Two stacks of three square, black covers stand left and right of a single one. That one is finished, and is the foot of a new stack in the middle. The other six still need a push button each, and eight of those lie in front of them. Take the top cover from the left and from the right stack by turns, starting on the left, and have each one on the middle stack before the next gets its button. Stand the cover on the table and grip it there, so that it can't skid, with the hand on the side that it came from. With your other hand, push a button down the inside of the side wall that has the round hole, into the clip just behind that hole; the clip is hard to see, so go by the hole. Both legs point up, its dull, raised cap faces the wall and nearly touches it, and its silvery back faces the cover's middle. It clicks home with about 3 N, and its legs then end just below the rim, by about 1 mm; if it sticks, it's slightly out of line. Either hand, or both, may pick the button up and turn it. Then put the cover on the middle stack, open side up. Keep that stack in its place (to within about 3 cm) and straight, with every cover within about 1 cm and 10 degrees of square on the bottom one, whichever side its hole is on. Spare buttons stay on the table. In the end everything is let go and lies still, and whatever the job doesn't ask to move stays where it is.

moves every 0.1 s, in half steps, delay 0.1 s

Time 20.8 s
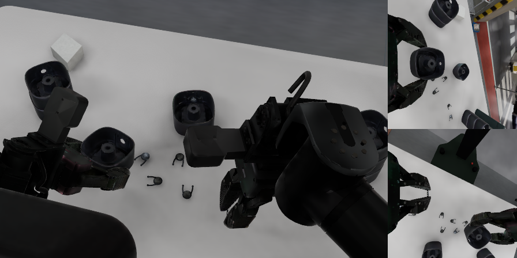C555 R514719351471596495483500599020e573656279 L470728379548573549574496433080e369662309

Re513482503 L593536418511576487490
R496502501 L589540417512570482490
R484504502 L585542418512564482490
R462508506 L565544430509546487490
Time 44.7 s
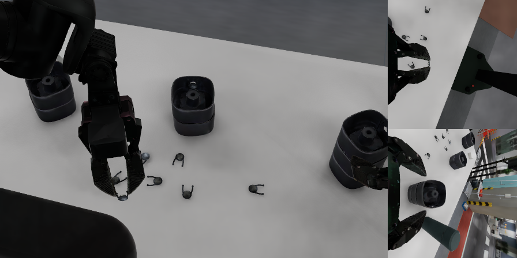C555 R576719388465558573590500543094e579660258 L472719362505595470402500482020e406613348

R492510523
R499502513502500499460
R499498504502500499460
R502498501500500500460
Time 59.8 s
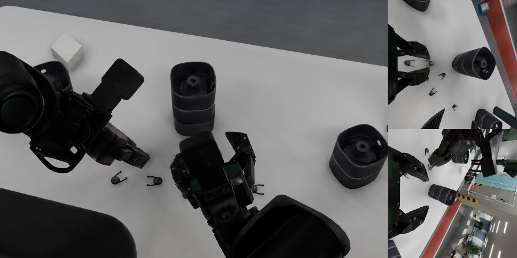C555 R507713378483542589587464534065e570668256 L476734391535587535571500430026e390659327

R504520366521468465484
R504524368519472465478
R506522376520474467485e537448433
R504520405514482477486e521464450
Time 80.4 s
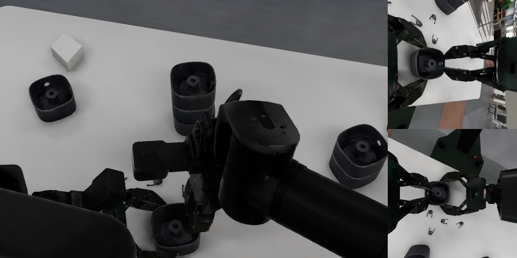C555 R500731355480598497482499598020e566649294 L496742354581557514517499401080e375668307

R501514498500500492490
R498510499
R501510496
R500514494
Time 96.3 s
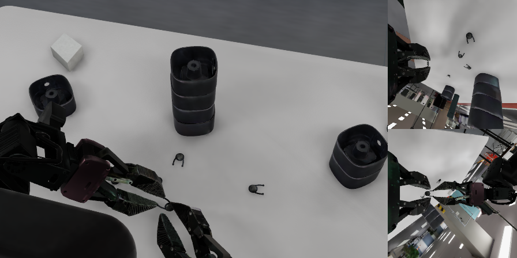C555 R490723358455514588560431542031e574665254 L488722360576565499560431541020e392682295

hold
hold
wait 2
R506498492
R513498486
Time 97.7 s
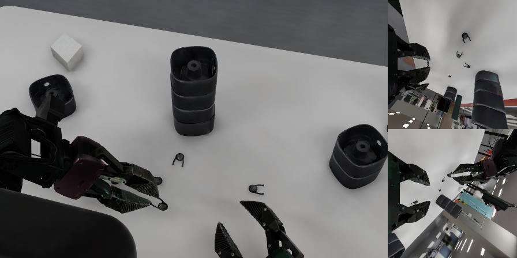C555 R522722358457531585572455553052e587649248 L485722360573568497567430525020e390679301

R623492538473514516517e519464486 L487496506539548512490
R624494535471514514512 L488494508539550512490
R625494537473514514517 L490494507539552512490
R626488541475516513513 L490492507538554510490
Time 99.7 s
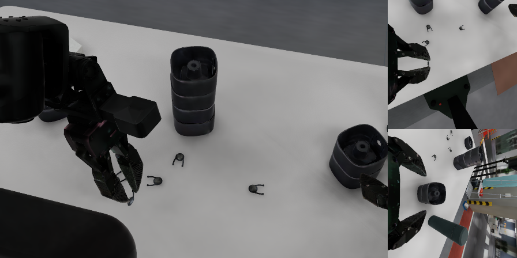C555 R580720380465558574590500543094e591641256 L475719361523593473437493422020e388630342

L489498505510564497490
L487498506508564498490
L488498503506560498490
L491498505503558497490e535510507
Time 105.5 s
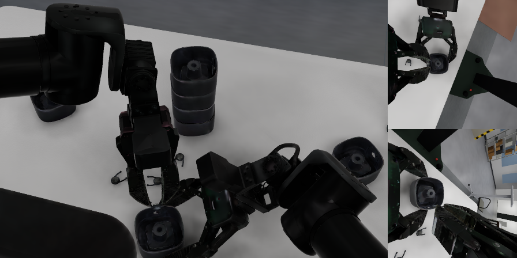C555 R483740351420558485482500598082e557664288 L486721359505595469402499482020e410633345

hold
hold
hold
R499502498
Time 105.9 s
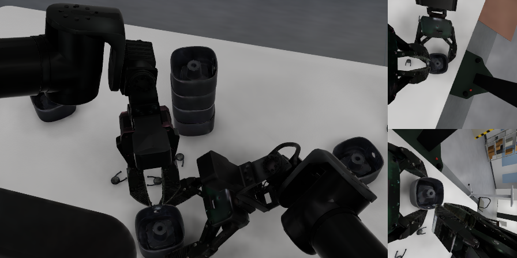C555 R483740351420558486482500598082e557664288 L486721359505595469402499482020e410633345

R499504498
R500506500
R500506500
R500506500
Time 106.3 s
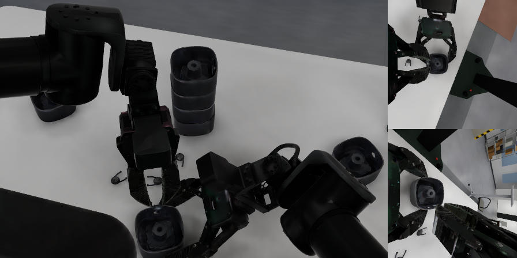C555 R483741351420558485482500598082e556664288 L486721359505595469402499482020e410633345

R500506500
R502506499
R501506498
R499506498
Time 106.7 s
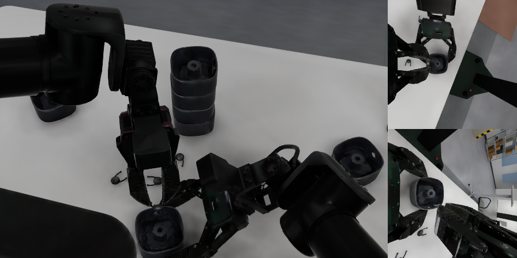C555 R483742351420558485482500598082e556664289 L486721359505595469402499482020e410633345

R499504498
R500500500
hold
hold
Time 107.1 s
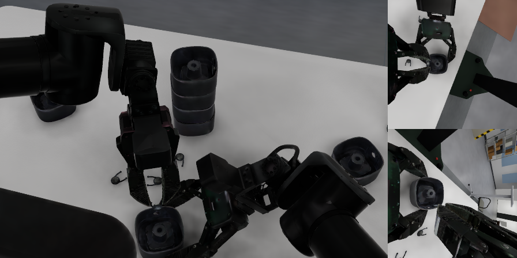C555 R483742351420558485482500598082e555664289 L486721359505595469402499482020e410633345

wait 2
L498508501
R502504499 L496516501
L496522499500498500490
L495524497
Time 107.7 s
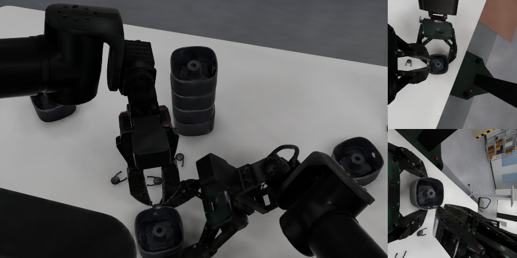C555 R483742351420558485482500598082e555664289 L486723360506595469402500481020e410634345

L495524497
L496524499
L498524499505502503490
L496524501509500504490
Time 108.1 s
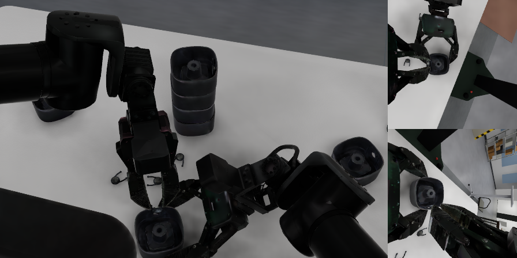C555 R483742351420558485482500598082e555664289 L486727360506595470402500480020e410635344

L497524497516500504490
L495522495522502504490
L495514495514502504490
L496510495509502504490
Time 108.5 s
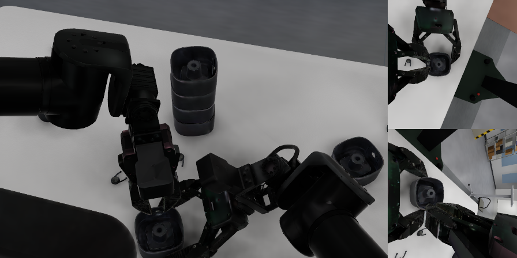C555 R483742351420558485482500598082e555664289 L486730360504598481402500481020e408635344

L498514499513500503490
L499512498511500501490
L497512497
L495516495
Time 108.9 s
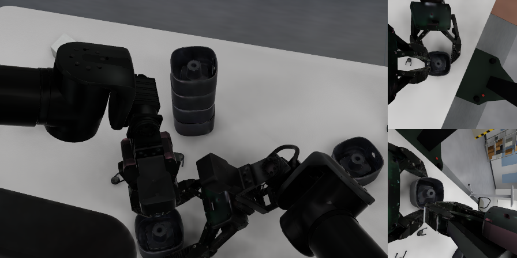C555 R483742351420558485482500598082e555664289 L485732359503599487402500480020e407635344

L495516497
L497514497
L497512497
L495512497
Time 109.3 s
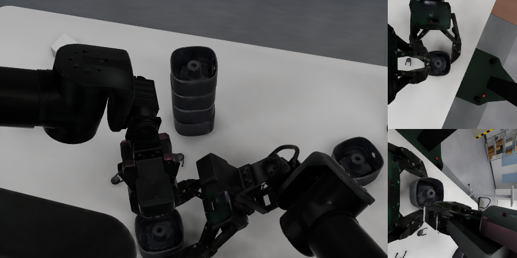C555 R483742351420558485482500598082e555664289 L485732359503599487402501480020e407635344

L497510497
L497510497
L497510497
L497510497
L496510495
L497506497501502502505
L498502499
L498504499499500502514
L498504499499500502507
L498504499
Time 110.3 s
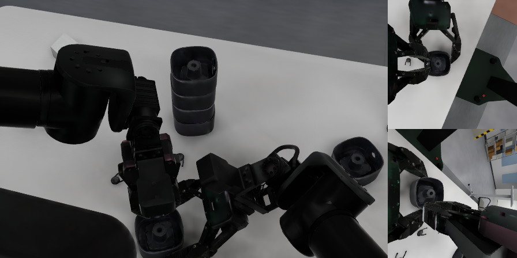C555 R483742351420558485482500598082e555664289 L486732359503599487402500481026e407635344

L497504503
L497504503
L497504503
L495490504
L493476506
L480454512501492498500
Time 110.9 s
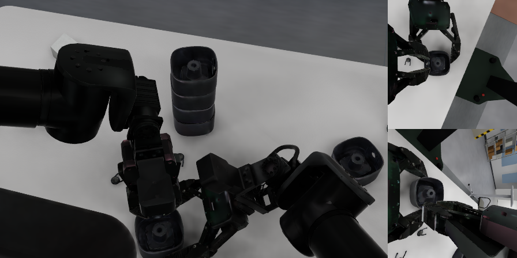C555 R483742351420558485482500598082e555664289 L485730359502599487402499481026e405634344

L471442514500486494500
R503488503 L463460517501462487500
R505474509500504500490 L463480517501440481500
R513442532501518498490 L462502506498428478500
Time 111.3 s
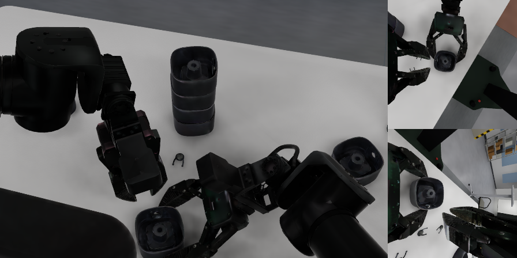C555 R484741352420559486483501599082e559663287 L478722364514599491412509454026e392632342

R521414552501530496490 L468510503495422474500
R527394567503540497490 L469512502495420474500
R531390579505550496490 L470512504493420477500
R534390578504554499490 L471512502492420477500e455564442
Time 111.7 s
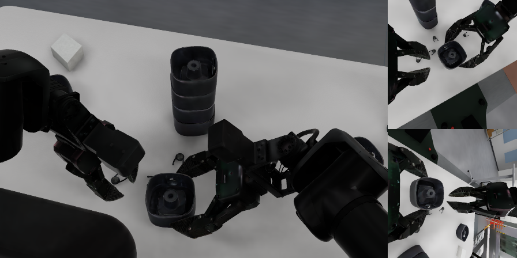C555 R491724366423562511515501599082e570657282 L471724368534594504456520412026e377640333

R534390578504552501490 L470512504492418477500e463574436
R536392577505552503490 L469516502487416475500
R534390578506554507490e505504488 L469514507487416475500
R528408584504558505490e480522504 L466516512485418475500
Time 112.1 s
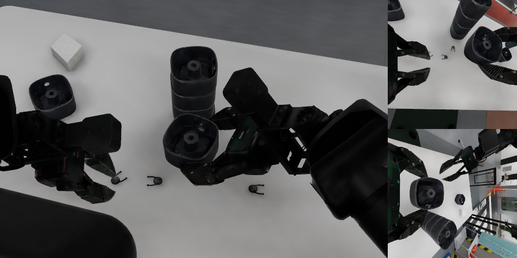C555 R499706381432562539549499587082e575654279 L465726371541589521511518402026e372652322

R515424589504562507490 L469518509480420472500
R494452595504566505490 L479528521483436478500
R485478602501570502490 L491536527487454483500
R473492597500568506490 L504532522492476492500e523518492
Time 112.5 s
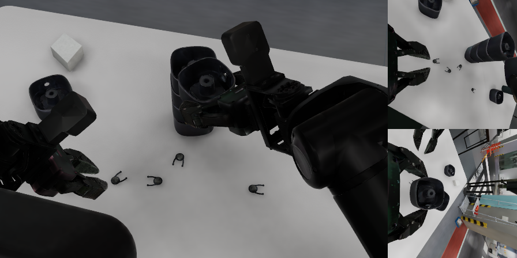C555 R504695404465561571589497546082e561662284 L460730376541585534561502421026e376669308

R475496596504568507490 L511528516495492497500e508498512
R482502568504550507490 L506514513
R477502542502530508490 L503506503
R496500524501516504490
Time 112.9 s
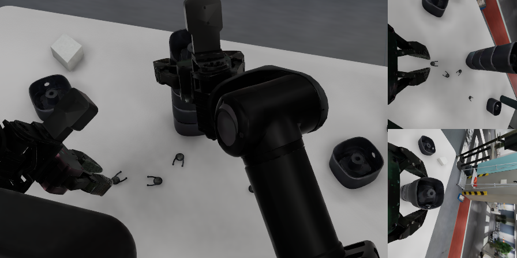C555 R502696419493558581600498509082e539669292 L461734378541585534564500423026e378670307

R491496507e502492508
R501492504e514492504
R503494503
R499494502
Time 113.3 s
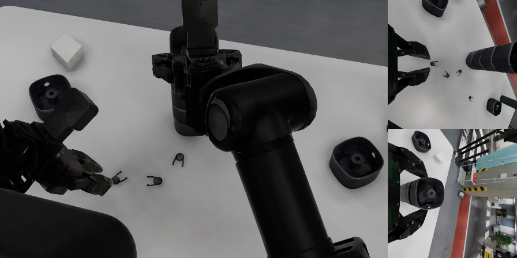C555 R501696420494558581600500508082e537668294 L461734378541585534564500423026e378670308

R499494502
R496494501
R496496501
hold
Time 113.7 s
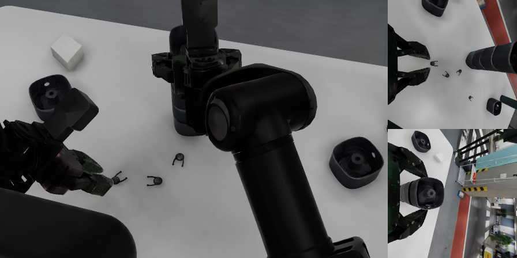C555 R501695420494558581600500508082e537668294 L462734378541585534564500423026e378670308

hold
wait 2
R500506500
R502512499
R503514497
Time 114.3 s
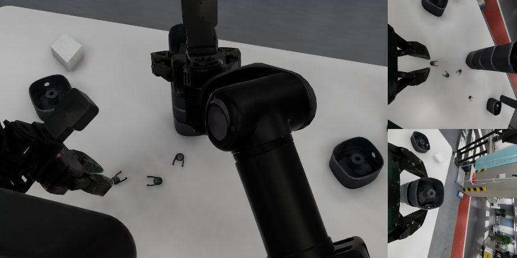C555 R501695420493557582600501508082e538668294 L462734378541585534564500423026e378670308

R505516496e527492501
R503518497e532490501
R508514498
R501510498
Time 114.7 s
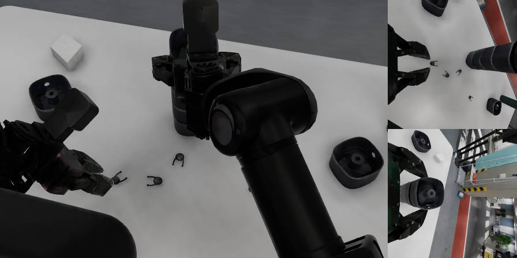C555 R501698420493558581600500508082e541667294 L462734378541585534564500423026e378670308

R502508499
R504510499e519490503
R504510499e524488504
R506510500
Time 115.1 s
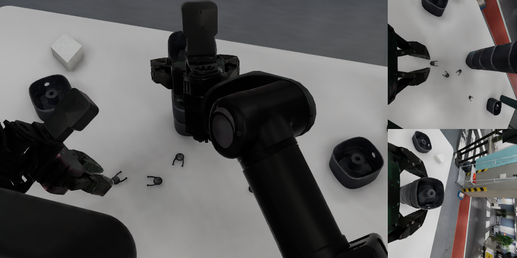C555 R501699420493557582600501508082e542667294 L462734378541585534564500423026e378670308

R504510499
R503510497
R503510497
R503510497
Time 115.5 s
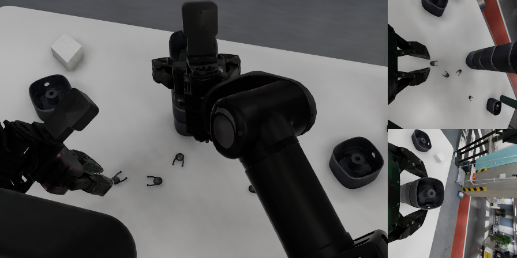C555 R501699420493557582600500508082e544666294 L462734378541585534564500423026e378670308

R503510497
R500500500
hold
hold
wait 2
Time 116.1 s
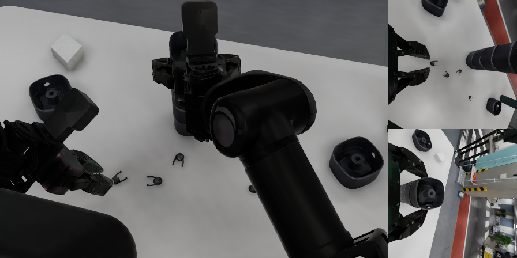C555 R501699420493558582600500508082e544666294 L462734378541585534564500423026e379670308

R500500500502500501514 L503502503
R500500500502500501513 L506506507
R502502499500500500511 L508508506
R500498500500500500507 L507510504
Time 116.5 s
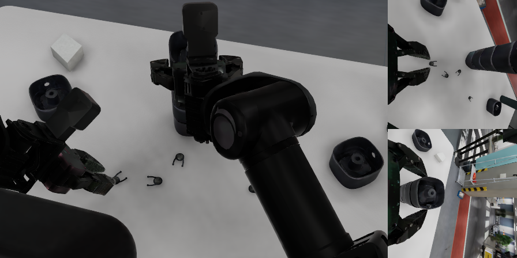C555 R501700420493557582600500508092e544666294 L463735379541585534564500423026e379670308

Re518488505 L508510506e499492511
Re521486507 L508508506e497490513
R505500503 L502508508
L504510507
